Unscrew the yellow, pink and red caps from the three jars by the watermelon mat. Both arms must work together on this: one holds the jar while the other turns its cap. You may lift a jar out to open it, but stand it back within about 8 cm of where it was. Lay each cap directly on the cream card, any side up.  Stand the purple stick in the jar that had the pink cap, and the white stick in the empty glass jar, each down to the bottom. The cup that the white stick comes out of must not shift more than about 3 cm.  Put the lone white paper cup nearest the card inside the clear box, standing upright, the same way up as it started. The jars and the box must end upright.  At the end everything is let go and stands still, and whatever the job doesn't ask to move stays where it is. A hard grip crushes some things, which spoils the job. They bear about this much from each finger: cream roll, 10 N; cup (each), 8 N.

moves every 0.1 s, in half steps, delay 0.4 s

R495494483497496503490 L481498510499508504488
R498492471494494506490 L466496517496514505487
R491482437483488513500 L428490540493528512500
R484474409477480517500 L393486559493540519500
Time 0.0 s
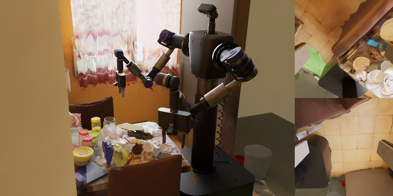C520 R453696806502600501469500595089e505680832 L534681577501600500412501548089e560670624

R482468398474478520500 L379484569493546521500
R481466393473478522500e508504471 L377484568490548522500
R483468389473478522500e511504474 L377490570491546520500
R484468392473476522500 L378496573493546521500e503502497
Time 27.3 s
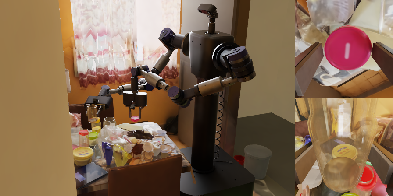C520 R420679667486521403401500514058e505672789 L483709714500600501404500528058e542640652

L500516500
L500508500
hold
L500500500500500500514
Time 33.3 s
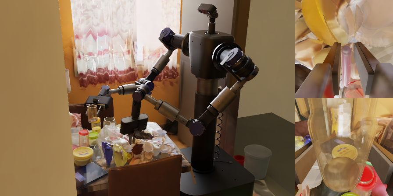C520 R420679667486521403401500514058e505672789 L480712639487597520413499450014e567671605

L500500500500498500495
hold
hold
hold
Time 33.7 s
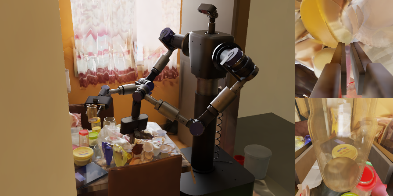C520 R420679667486521403401500514058e505672789 L480712639487597520413499450003e567671605

L500500500500500500507
hold
hold
hold
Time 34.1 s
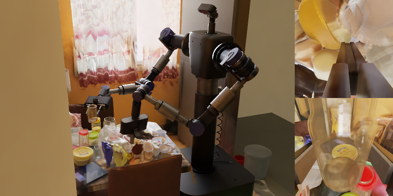C520 R420679667486521403401500514058e505672789 L480712639487597520413499450000e567671605

L500500500500500500524
L500500500501500498524
L500500500500500500508
hold
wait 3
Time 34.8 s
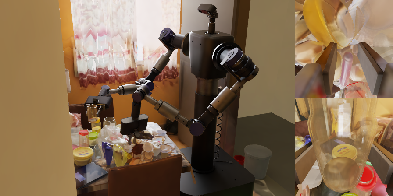C520 R420679667486521403401500514058e505672789 L481712639488597520413500450024e567671605

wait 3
L497502503497504497500
L494502506495508496500
L493502508494510498500
L493502508494510498500
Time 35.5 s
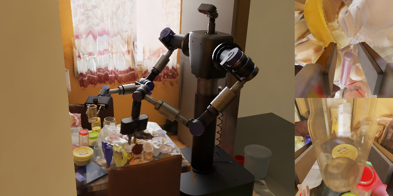C520 R420679667486521403401500514058e505672789 L481712639488597520413499450024e566671605

L496500505496506499500
hold
hold
hold
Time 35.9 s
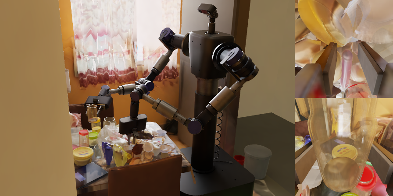C520 R420679667486521403401500514058e505672789 L479713640491598517411500454024e564669606

L500500500500500500495
L500500500500500500495
L500500500500500500495
L500500500500500500495
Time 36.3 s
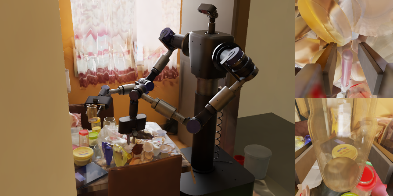C520 R420679667486521403401500514058e505672789 L479713640491598516410499456024e563669606

L500500500500500500495
L500500500500500500495
L500500500500500500495
L500502500500500500495
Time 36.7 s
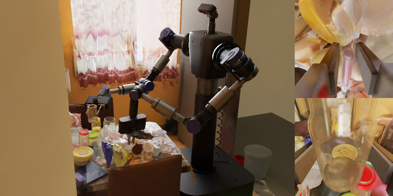C520 R420679667486521403401500514058e505672789 L479713641491598517410500456018e563669606

L500500500500500500495
L500500500500500500495
L500500500500500500495
L500500500500500500495
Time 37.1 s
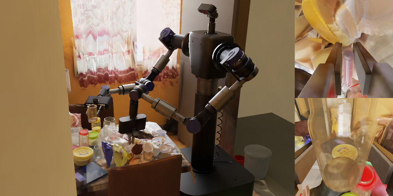C520 R420679667486521403401500514058e505672789 L479713641491598517410500456012e563669606

L500500500500500500507
hold
hold
hold
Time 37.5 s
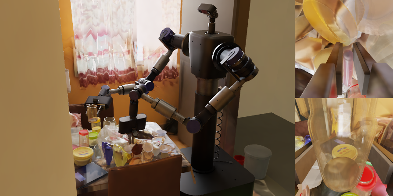C520 R420679667486521403401500514058e505672789 L479713641491598517410500456011e563669606

L500490500
L500480500
L500456500
L499436502
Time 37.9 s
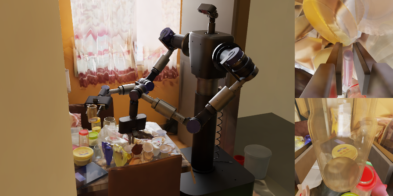C520 R420679667486521403401500514058e505672789 L479713641491598517410500456011e563669606

L490410498509524516500
L482390498519546530500
L472390501519560543500e501496473
L461392509514572554500e503496475
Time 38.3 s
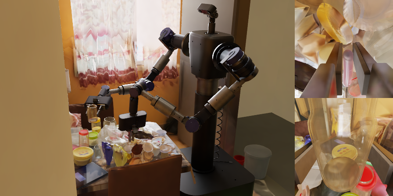C520 R420679667486521403401500514058e505672789 L480706640492598516410500457011e561667605

L445416523502570558500
L434436536490568562500
L432442541487566565500
L431442545487566565500
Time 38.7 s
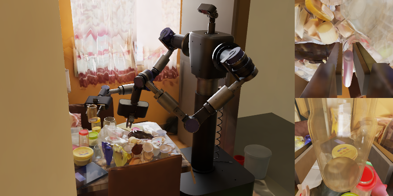C520 R420679667486521403401500514058e505672789 L475684641477591533403477494011e560665600

L427444542479562565500e489490502
L423442542472558566500e482486508
L420440544462550569500
L415438540455542571500
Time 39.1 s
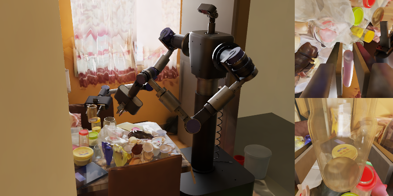C520 R420679667486521403401500514058e505672789 L460668650456577547436437544011e559663595

L415438540453538572500
L415438540453536572500
L420442539454534568500e481482510
L425444537457532565500e480482510
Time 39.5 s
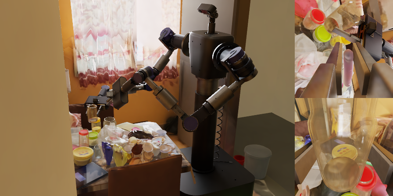C520 R420679667486521403401500514058e505672789 L443655659440562551499435576011e556659595

L447460528471522545500
L469476514482512525500
L485488507491506512500
L496496501
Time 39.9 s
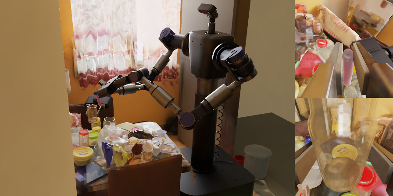C520 R420679667486521403401500514058e505672789 L425642667425543551547481586011e552655595

hold
hold
hold
L499508502
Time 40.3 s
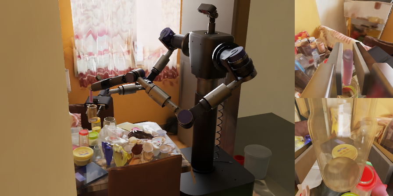C520 R420679667486521403401500514058e505672789 L419638670423535553556501583011e550652595

L499516502499500497500
L497540501
L497558501499500496500
L500572500
L500576500
L502570501
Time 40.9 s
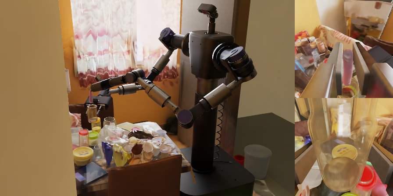C520 R420679667486521403401500514058e505672789 L418640670423536552556500583011e550652595

L502560501e520528516
L500538500e514520516
L501520503
L500506500
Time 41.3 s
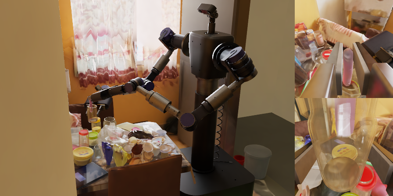C520 R420679667486521403401500514058e505672789 L418654670423537552556500583011e554657596

hold
hold
hold
L500500500500500500514
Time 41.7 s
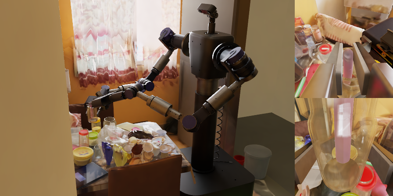C520 R420679667486521403401500514058e505672789 L418662670424538552556499583011e556660598

L500500500500500500509
hold
hold
hold
hold
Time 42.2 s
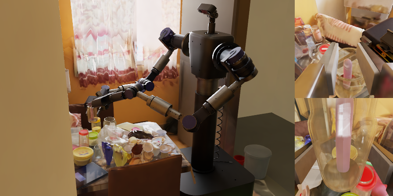C520 R420679667486521403401500514058e505672789 L418662670424538552556499583021e556660598

hold
hold
hold
L503490497
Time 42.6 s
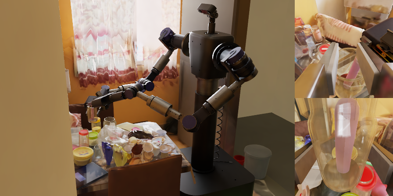C520 R420679667486521403401500514058e505672789 L418662670424538552556499583021e556660598

L508478496
L517480493489488479540
L526488488476476455540
L527490491470474447540
L527498495468472442520
L520496499475478457500
L511492500484486473500e460442552
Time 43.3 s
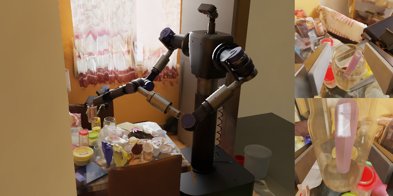C520 R420679667486521403401500514058e505672789 L421660668426550545550497586050e552656600

L506498500494494487500
L501496504
hold
hold
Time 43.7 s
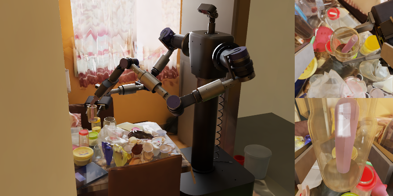C520 R420679667486521403401500514058e505672789 L426660668444581520534500594080e537639611

hold
L496508501
L491516501
L481534506
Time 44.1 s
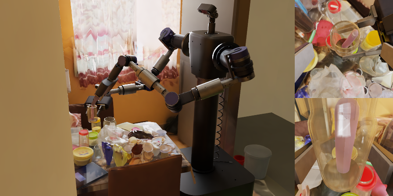C520 R420679667486521403401500514058e505672789 L427660668447583518532500595080e535636614

L469550508
L474544508
L481532506
L488520504
L492512504
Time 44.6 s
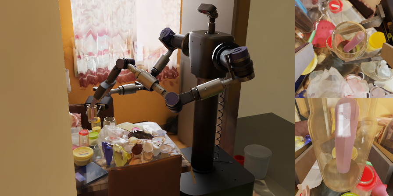C520 R420679667486521403401500514058e505672789 L423665668447583518532500595080e535636615

L497504503
hold
hold
hold
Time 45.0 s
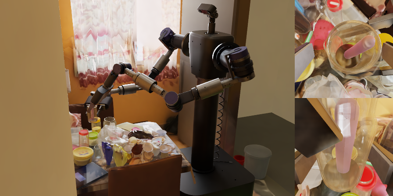C520 R420679667486521403401500514058e505672789 L420671669447583518531499595080e535636618

L500500500500500500495
L500500500500500500495
L500500500500500500490
L500500500500500500490
L500500500500500500490
L500500500500500500490
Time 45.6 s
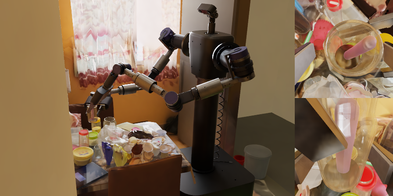C520 R420679667486521403401500514058e505672789 L420672669447583518531499595077e535636618

L500500500500500500490
L500500500500500500490
L501500498500500500490
L500500500500500500495
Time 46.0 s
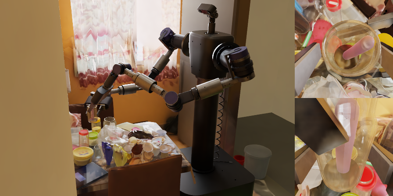C520 R420679667486521403401500514058e505672789 L420672670447583518532499595062e535636618

L500500500500500500495
L500500500500500500495
L500500500500500500505
hold
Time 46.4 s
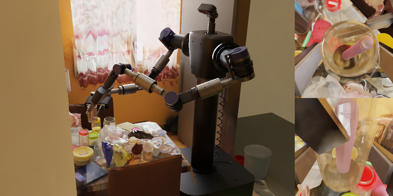C520 R420679667486521403401500514058e505672789 L420672670447583518532499595060e535636619

hold
R500498500500500500521
R500500500500500500521
R500500500500500500507
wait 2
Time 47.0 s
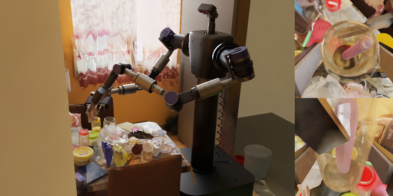C520 R420679667486521403401500514065e505672789 L420672670447583518532499595060e535636619

hold
R503496516
R505494534
R509490569502502501500
R513486598
R510504612508506501500
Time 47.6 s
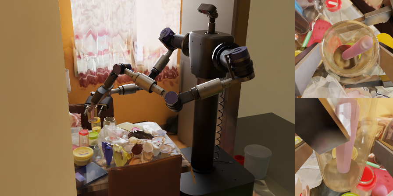C520 R420679668486521403401500514079e505673790 L420672670447583518532499595060e535636619

R509520616513512498500
R510532614516514497500 L499504485
R510540614516514497500 L496504469e501500473
R504564589511508500500e542520549 L495508438499500502500e508508454
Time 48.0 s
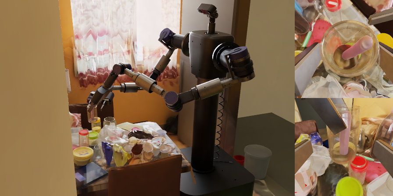C520 R422676684485522404401499515079e509678800 L420672670447583518532499595060e535636618

R498588563507504498500e538514529 L493512413
R498568535 L492526410501498503500
R496544516 L492538416
R498522506 L497566454
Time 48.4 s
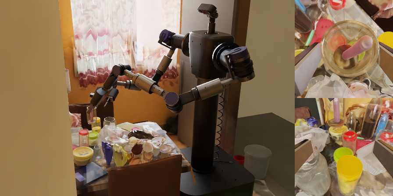C520 R424683707476532408403499525079e517685816 L419673665447583518532500595060e536637615

R499506502 L500586489
L502596501e525546518
L502596501e524544521
L504596501
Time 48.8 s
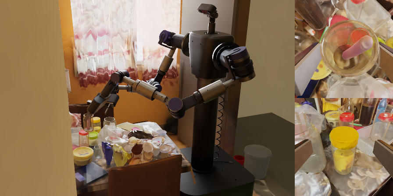C520 R423696714476534409403499526079e521686820 L417679647445582518531501595060e539641606

L502594501
L502568501
L502542501
L500524500
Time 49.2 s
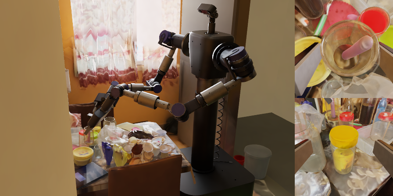C520 R423696714476534409403499526079e521686820 L417699647445582518531500595060e543648608

L500512500
L500504500
hold
hold
